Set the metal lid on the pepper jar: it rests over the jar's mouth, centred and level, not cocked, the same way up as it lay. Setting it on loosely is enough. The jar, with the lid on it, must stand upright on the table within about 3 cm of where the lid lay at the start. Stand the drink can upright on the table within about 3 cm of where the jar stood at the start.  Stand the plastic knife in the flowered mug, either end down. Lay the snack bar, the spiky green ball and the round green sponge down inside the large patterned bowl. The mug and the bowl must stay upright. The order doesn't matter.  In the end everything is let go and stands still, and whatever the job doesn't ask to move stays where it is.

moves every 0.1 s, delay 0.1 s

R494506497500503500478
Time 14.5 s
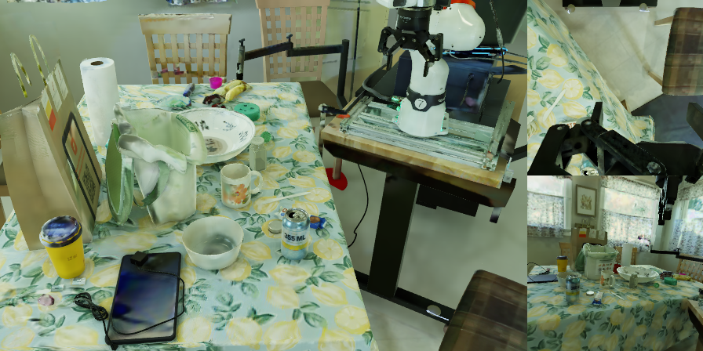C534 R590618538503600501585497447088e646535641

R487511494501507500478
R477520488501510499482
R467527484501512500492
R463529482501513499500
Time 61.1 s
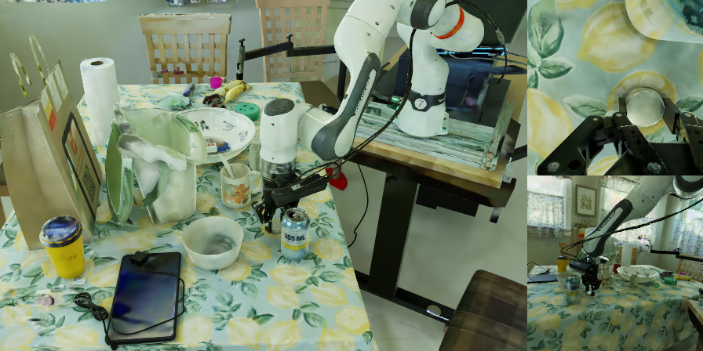C534 R510709500501600500414501449042e586577562

R499468510
R498454519
R497443536
R497437550502501498490
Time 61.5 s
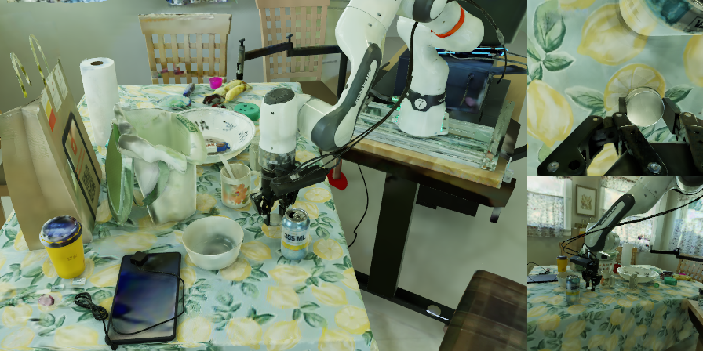C534 R508701501499600498414498449042e587572565

R497437561503501498490
R498438566503501497490
R499443570503501498490
R499446571503500498490
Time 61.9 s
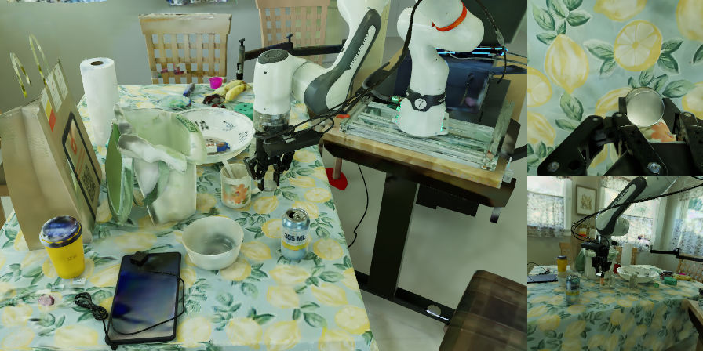C534 R505683515499600498413498450042e592558574

R499456565503500498490
R500464559503500498490
R499470553503499498490
R500479540503499499490
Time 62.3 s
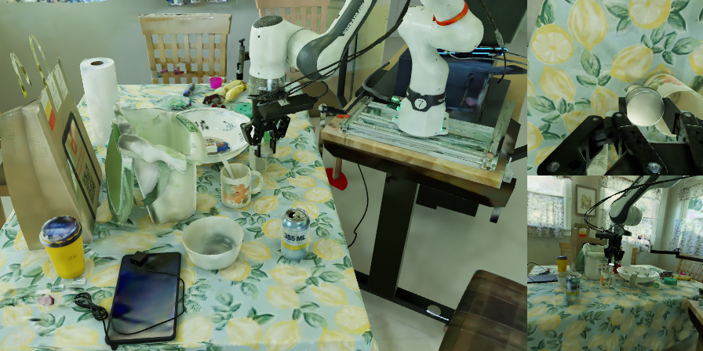C534 R503670533500600498413499451042e596548584

R498482539503499499490
R497483542503500499490
R495483545503500499490
R493484550503500499490
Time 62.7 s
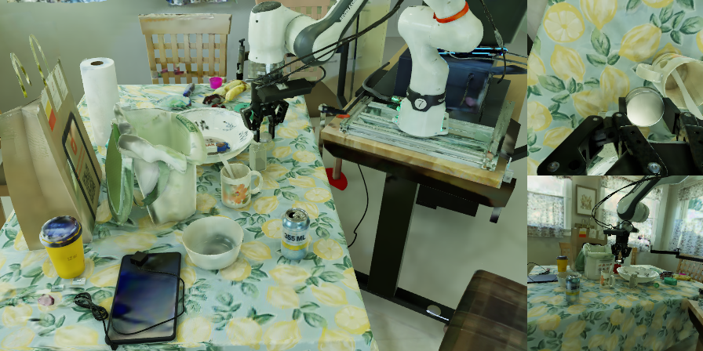C534 R502665544500600498413499451042e598544590

R493484553503500499490
R495487545503499499490
R495490545503499499490
R495492543503499498490
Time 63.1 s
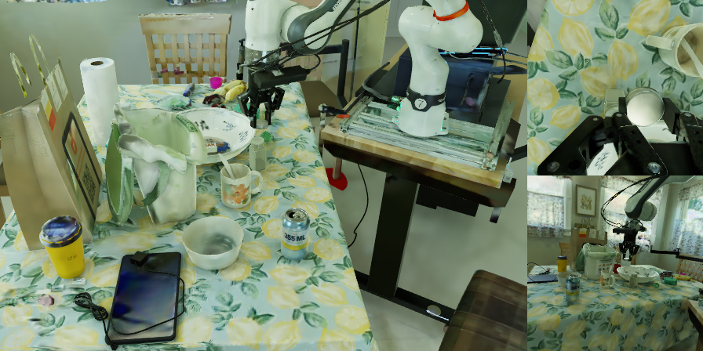C534 R500662557500600498413498451042e600542595

R495494534503500498490
R495498532503500499490
R495501528
R495502526
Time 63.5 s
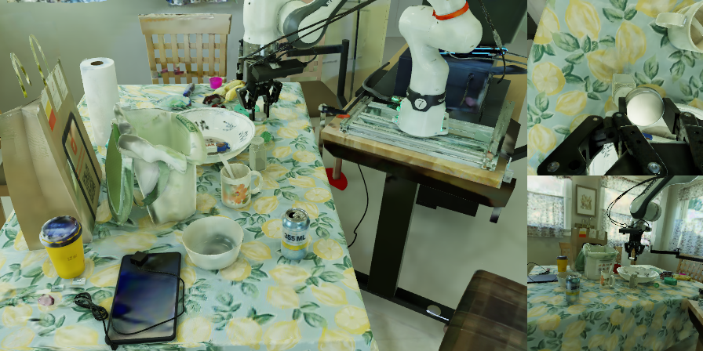C534 R499661566500600498413499451042e600541598

R494505521
R493507515
R493508510
R492509508
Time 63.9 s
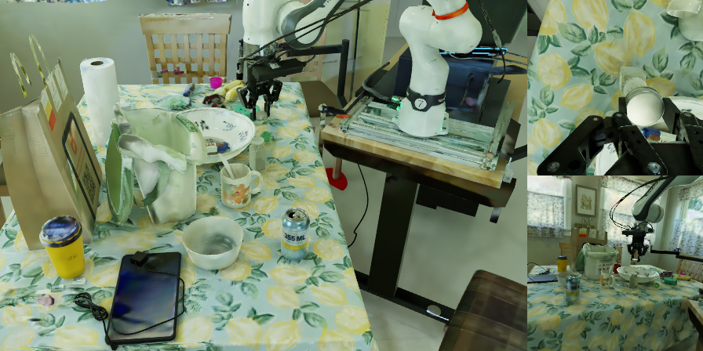C534 R499663571502600499413501451042e600541599

R491507506
R490508505
R489509505
R488511504
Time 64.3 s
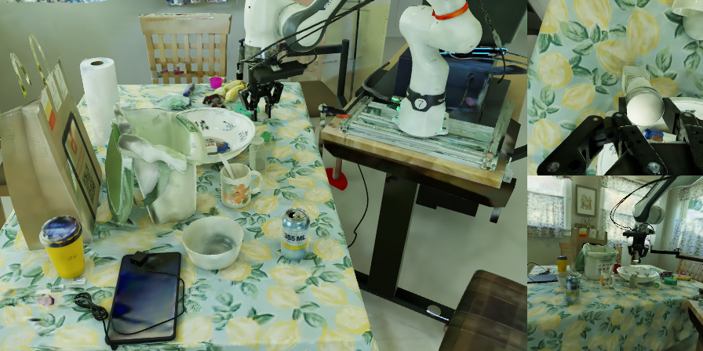C534 R500665572502600499413501451042e600541599

R488509504
R488507503
R489504502
R489502502
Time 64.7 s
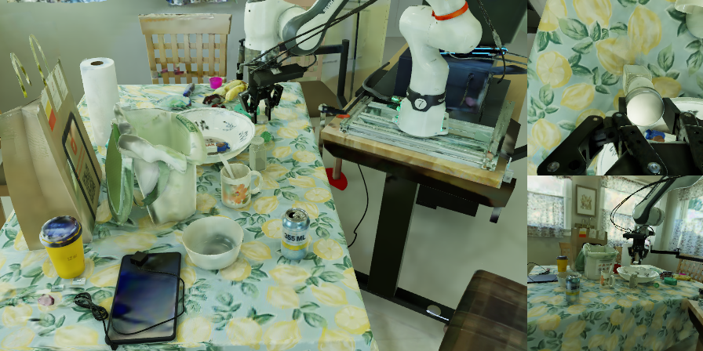C534 R500667573501600500413501451042e599541599

R490501501
R491501500
R493500499
R496500498
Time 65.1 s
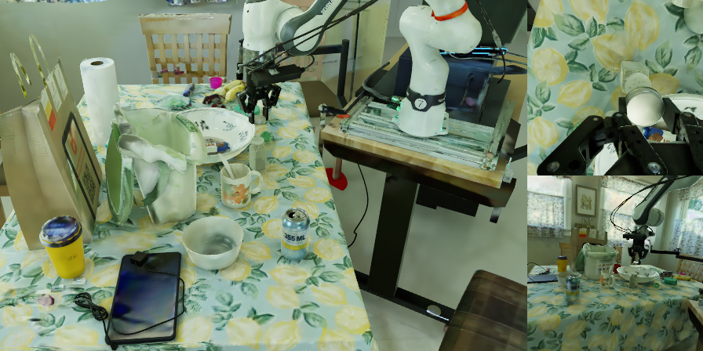C534 R498668573500600500413500451042e598542598

hold
hold
R502500500
R503499501
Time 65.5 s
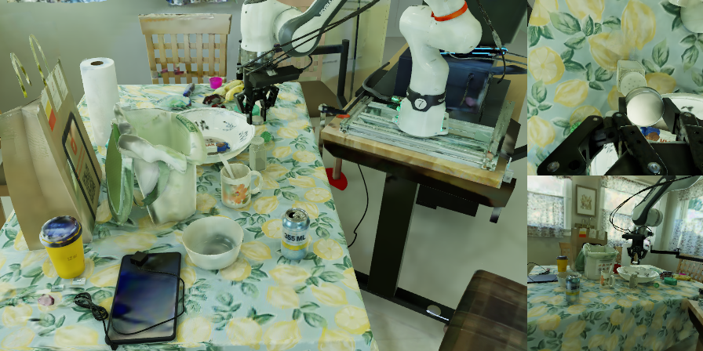C534 R497668573500600500413500451042e597543597

R503499501
R503499501
R503499500
R503499500
R503499500
R503499500
R503508500500502499490
R503516500500504499490
R503525501500505499490
R501531501500505500490
R498526501500504501490
R496524501501503502490
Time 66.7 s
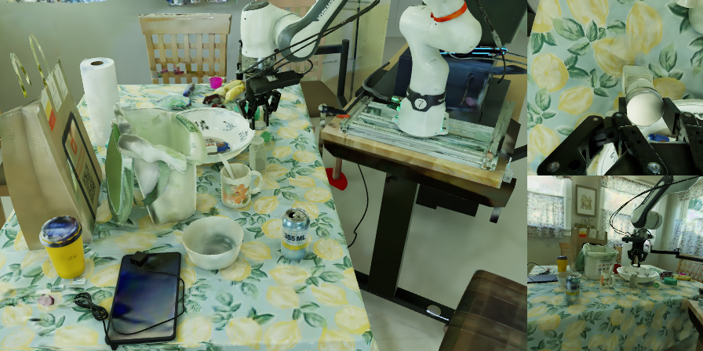C534 R499673573503600500412503454042e595544596

R495521500501502503490
R494516500500502503490
R494514499500502503490
R494513500500502503490
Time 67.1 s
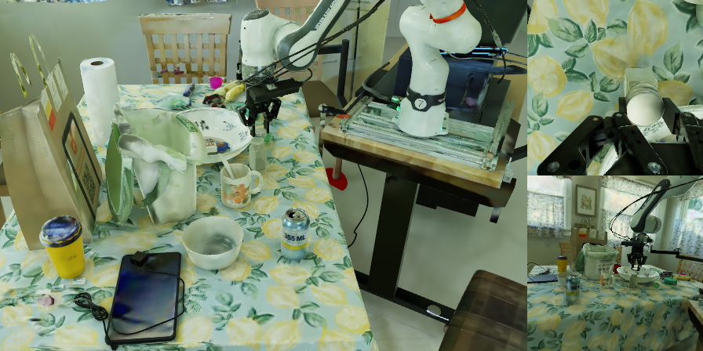C534 R499678573504600500411503455042e593546594

R494512500500501503490
R494512500500501503490
R494512500500501503490
R494512501500501503490
